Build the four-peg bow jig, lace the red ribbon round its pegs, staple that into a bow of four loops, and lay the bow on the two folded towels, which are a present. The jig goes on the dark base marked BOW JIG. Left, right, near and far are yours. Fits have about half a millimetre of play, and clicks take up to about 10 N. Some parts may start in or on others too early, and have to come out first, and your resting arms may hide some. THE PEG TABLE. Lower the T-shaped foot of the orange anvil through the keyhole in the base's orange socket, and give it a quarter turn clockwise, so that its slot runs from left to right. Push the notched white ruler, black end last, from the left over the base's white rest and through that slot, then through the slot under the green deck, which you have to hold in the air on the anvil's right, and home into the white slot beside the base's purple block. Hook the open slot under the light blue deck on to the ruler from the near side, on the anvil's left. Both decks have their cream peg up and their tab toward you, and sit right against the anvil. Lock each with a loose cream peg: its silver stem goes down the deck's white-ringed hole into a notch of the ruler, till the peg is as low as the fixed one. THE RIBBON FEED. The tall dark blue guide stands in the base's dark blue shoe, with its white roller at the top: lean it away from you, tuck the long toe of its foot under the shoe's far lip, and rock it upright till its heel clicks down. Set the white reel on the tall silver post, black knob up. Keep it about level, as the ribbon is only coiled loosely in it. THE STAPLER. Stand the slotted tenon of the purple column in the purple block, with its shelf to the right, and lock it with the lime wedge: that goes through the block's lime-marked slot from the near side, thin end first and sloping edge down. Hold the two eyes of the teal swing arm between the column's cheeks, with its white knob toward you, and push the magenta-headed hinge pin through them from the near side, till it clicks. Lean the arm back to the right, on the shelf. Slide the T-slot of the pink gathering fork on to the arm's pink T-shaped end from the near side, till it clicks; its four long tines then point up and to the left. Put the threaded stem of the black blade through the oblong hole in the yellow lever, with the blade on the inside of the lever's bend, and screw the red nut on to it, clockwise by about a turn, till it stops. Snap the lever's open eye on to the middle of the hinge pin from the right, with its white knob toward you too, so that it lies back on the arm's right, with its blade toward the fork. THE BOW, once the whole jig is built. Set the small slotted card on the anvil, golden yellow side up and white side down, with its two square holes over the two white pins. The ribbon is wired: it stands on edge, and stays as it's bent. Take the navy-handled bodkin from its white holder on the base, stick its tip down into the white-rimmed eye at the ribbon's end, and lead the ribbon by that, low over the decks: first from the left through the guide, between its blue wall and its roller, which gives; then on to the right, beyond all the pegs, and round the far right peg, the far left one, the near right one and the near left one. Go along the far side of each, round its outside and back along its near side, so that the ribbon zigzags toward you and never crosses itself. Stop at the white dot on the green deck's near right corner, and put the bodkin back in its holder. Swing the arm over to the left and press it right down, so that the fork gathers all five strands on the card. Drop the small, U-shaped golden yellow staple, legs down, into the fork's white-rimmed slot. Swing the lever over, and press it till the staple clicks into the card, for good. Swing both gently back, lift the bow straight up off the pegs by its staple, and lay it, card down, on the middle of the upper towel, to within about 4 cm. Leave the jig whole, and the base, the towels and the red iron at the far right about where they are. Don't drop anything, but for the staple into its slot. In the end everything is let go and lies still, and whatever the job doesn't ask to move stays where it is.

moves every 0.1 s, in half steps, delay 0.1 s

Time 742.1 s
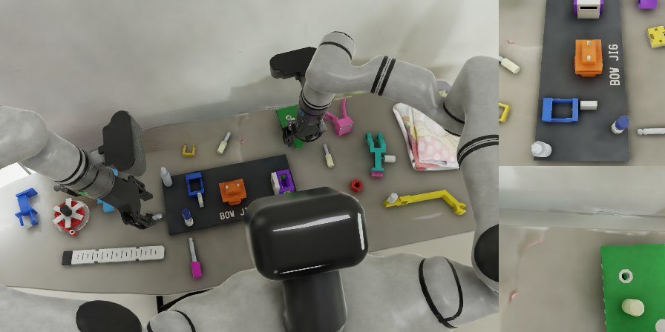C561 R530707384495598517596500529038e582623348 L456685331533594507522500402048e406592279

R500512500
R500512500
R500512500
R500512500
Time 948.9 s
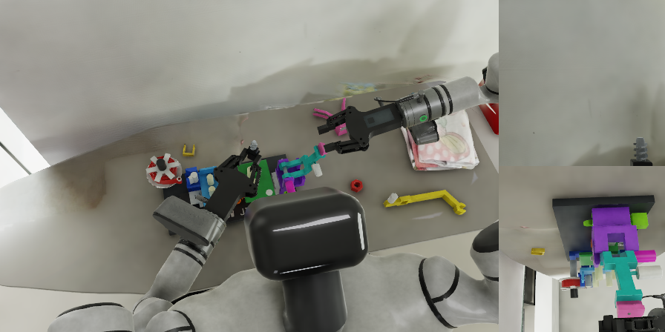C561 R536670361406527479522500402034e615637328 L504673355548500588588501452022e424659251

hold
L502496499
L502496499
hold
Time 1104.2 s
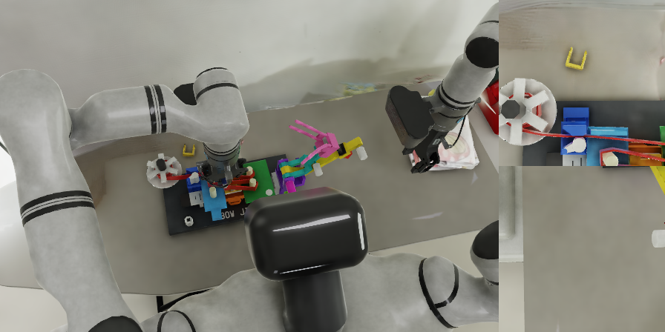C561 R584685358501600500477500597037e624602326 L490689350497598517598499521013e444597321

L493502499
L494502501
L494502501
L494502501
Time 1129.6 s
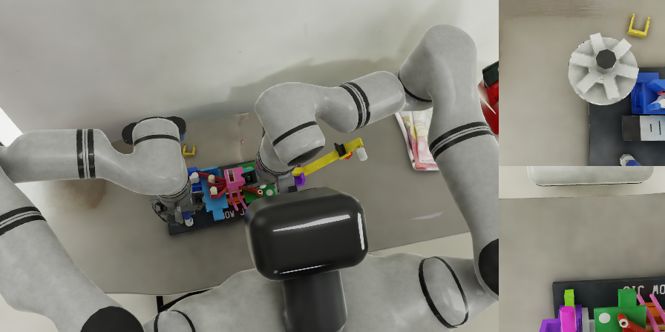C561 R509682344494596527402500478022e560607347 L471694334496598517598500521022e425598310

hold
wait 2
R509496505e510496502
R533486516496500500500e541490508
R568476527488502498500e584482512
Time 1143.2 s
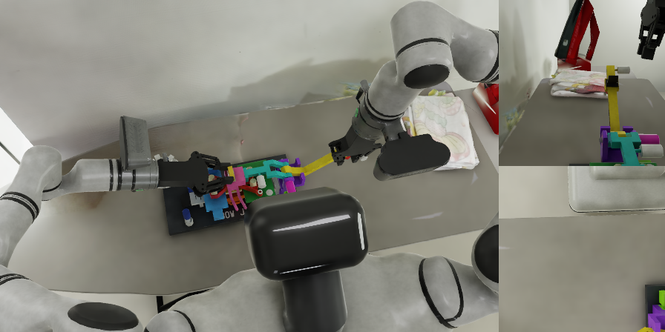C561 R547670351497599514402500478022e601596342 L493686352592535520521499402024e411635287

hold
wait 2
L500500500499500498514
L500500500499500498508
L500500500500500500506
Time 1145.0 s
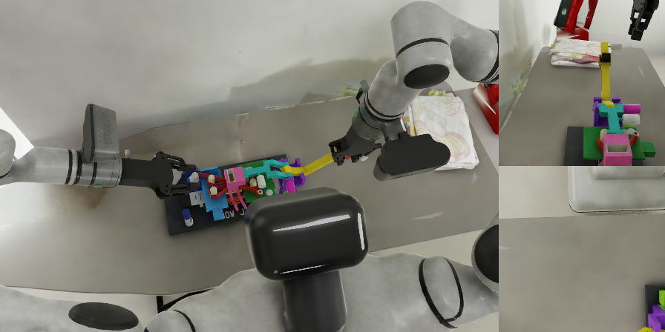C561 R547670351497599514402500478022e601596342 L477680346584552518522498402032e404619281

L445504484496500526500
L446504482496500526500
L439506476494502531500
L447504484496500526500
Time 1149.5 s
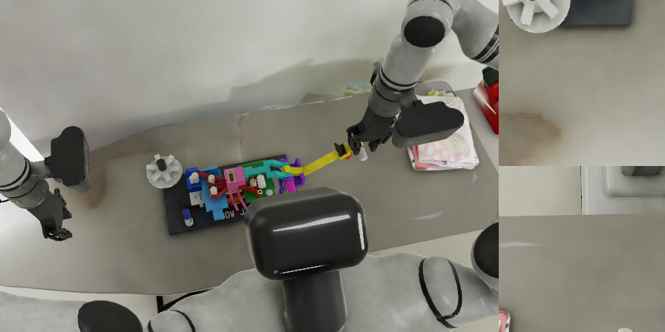C561 R557676360500600501403501477027e606601341 L418686323500600500522500402032e408584275

R500514500
R500512500
R499512498
R499512498
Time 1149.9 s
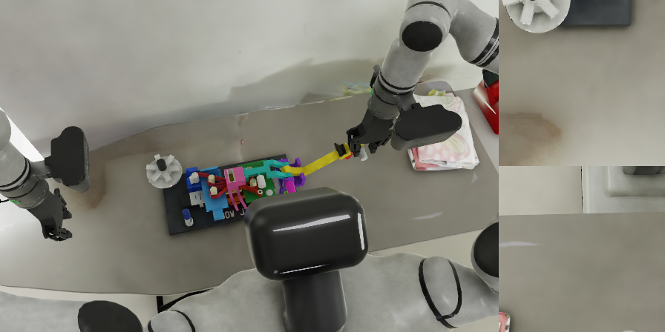C561 R558678360500600501403501477027e606602341 L418686323500600500522500402032e408584275

R500508500
R500508500
R500510500
R501512497
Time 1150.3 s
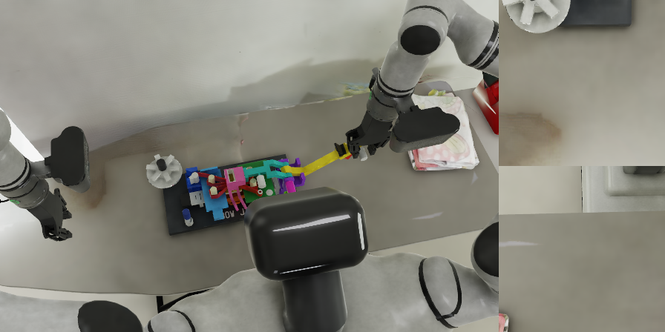C561 R558679360500600501403501477027e606603341 L418686323500600500522500402032e408584275

R501510497
R500510500
R500512500
R499512498
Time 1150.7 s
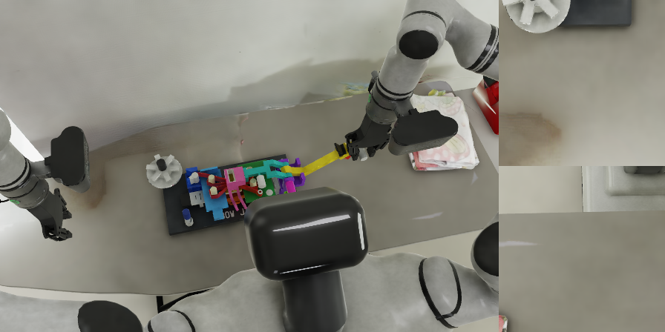C561 R558681360501600501403501477027e606604341 L418686323500600500522500402032e408584275

R499508498
hold
hold
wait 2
R500502500498500501473
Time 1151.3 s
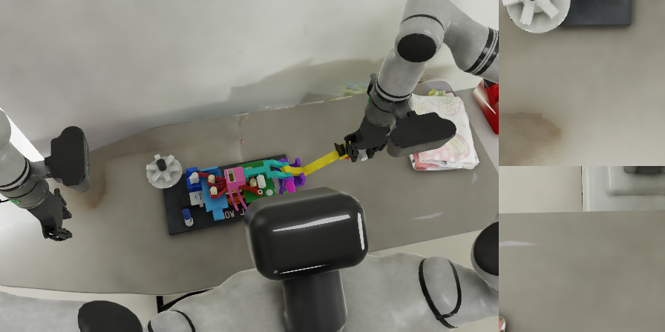C561 R558682360500600501403501477027e606605341 L418686323500600500522500402032e408584275

R500500500498500501473
R500500500498500501485
R499500498500500500488
R499500498500500500488
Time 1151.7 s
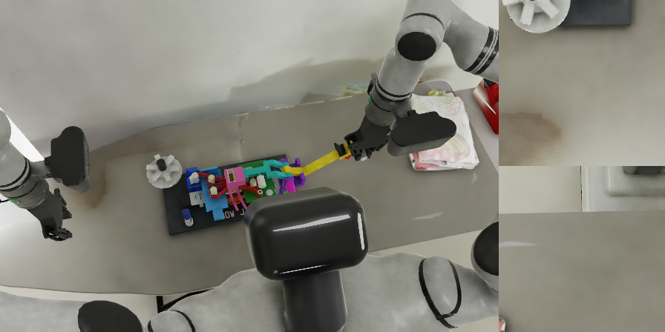C561 R558683360500600500403500477014e606605341 L418686323500600500522500402032e408584275

R500500500500500500488
hold
hold
hold
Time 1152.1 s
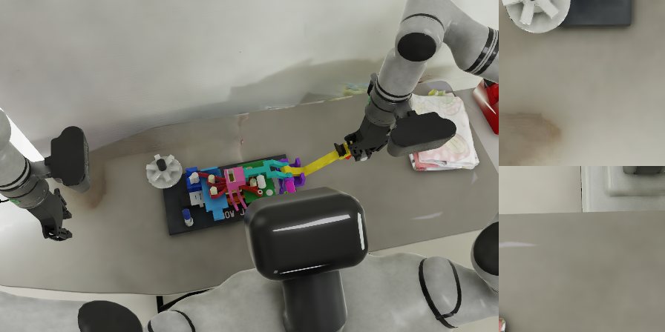C561 R558683360500600500403500478014e606605341 L418686323500600500522500402032e408584275

hold
R495490498
R488478497
R486472497
R486472497
R486472497
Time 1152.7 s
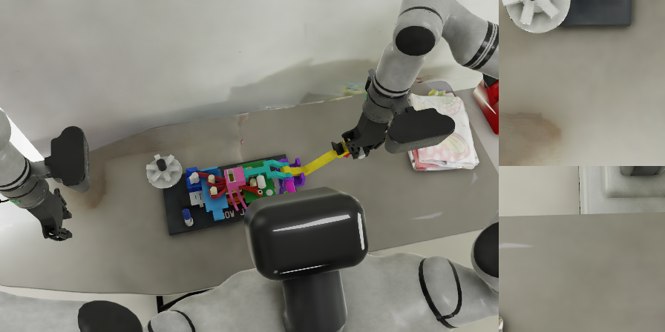C561 R556679359500600500403500478014e605603342 L418686323500600500522500402032e408584275

R490480498
R490482498
R486480497
R481476497
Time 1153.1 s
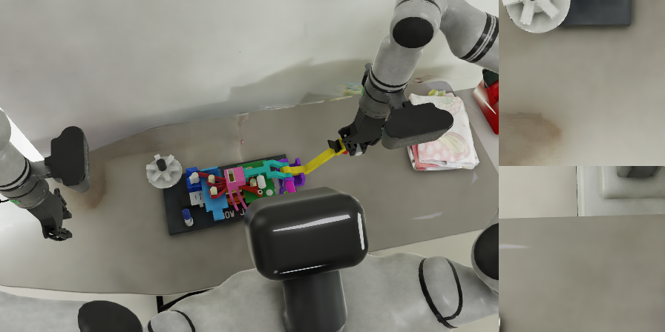C561 R553675358500600500402500478014e602601343 L418686323500600500522500402032e408584275

R481476495
R481474495
R488484497
R486486497
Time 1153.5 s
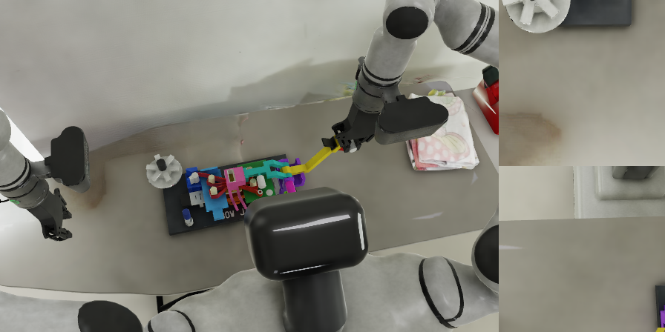C561 R550671358500600500402500478014e599599344 L418686323500600500522500402032e408584275

R483484496
R479480496
R478480494
R476480495
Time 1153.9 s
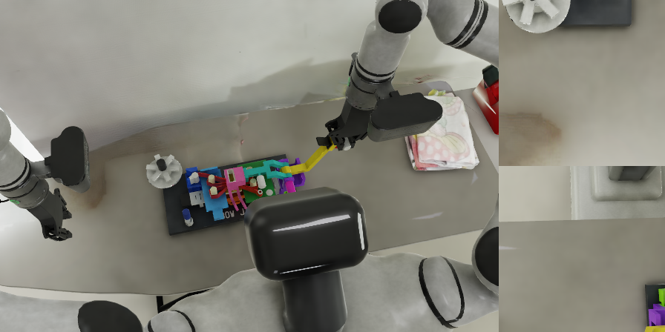C561 R546667357500600500403500478014e595597345 L418686323500600500522500402032e408584275

R486488497
R486490497
R481488495
R476484495
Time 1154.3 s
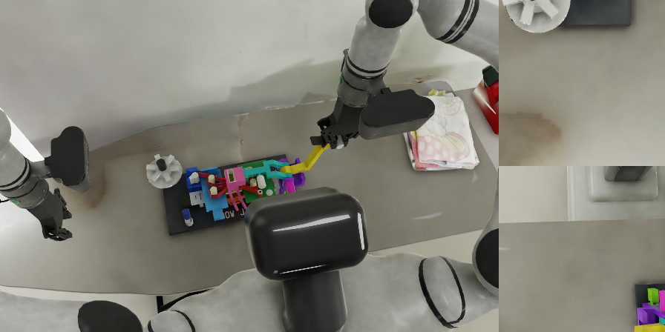C561 R542665356500600500402500478014e591595345 L418686323500600500522500402032e408584275

R476486495
R476486495
R485490496
R485492496
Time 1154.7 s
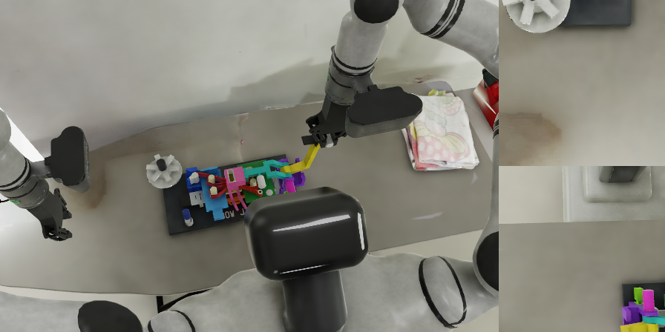C561 R537662355500600500403500478014e586594346 L418686323500600500522500402032e408584275

R479492496e480482498
R472492495e475480498
R471490493
R471490493
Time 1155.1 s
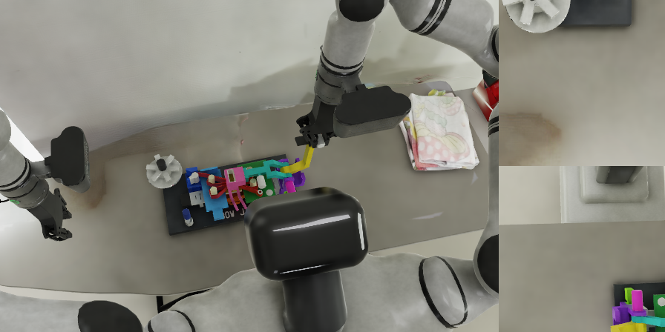C561 R533661354500600500403500478014e583591346 L418686323500600500522500402032e408584275

R481494495
R483496496
R479498496
R473498494
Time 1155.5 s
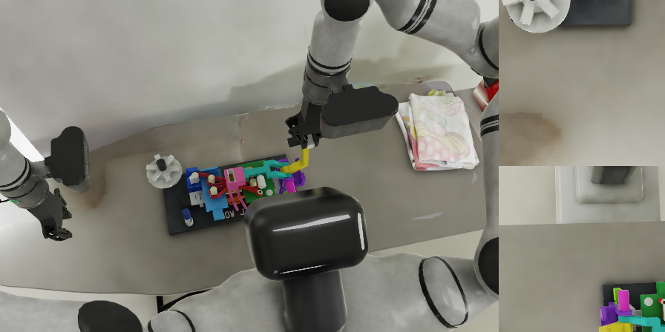C561 R528660353500600500403500478014e578590346 L418686323500600500522500402032e408584275

R473498494
R471496493
R481498495
R483500496
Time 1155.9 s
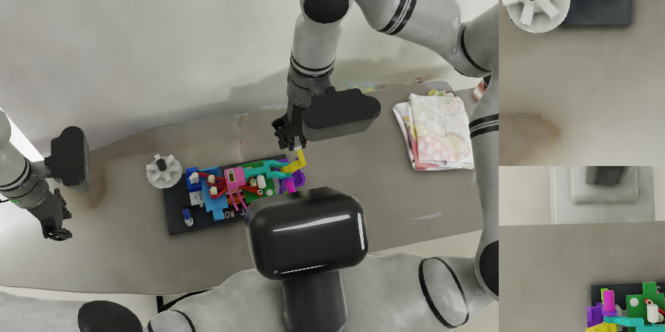C561 R523659352500600500403500478014e573590346 L418686323500600500522500402032e408584275

R479502496
R471502493
R471504493
R471504493
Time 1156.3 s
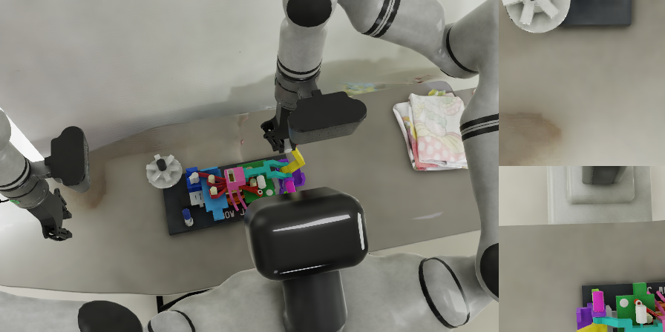C561 R518660350500600500403500478014e568590345 L418686323500600500522500402032e408584275

R481502495
R481504495
R478506494
R473508494
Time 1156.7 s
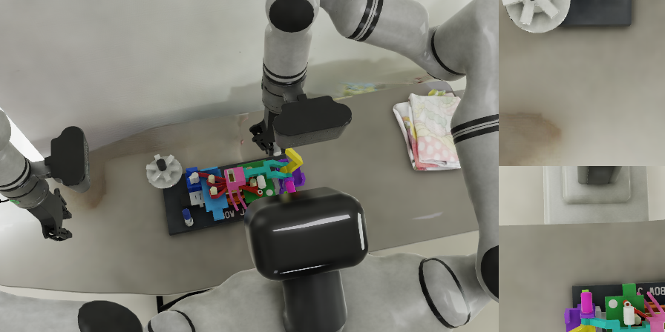C561 R513661349500600500403500478014e563590345 L418686323500600500522500402032e408584275

R472508495
R471510493
R481506495
R483508496
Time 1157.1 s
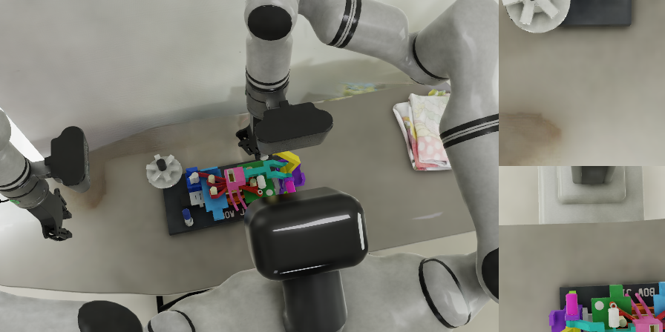C561 R508662348500600500403500478014e558591344 L418686323500600500522500402032e408584275

R481512495
R475514493
R475514493
R475514493
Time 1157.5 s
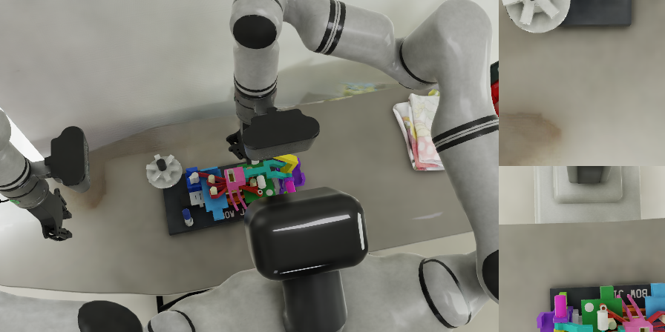C561 R504664347500600500403500478014e555592343 L418686323500600500522500402032e408584275

R483508496
R485510496
R481516497
R478520494
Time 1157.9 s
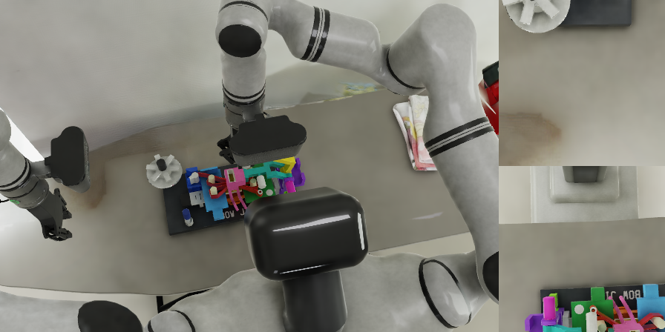C561 R500667346500600500402500478014e551593342 L418686323500600500522500402032e408584275

R478520494
R478518494
R486512497
R488514497
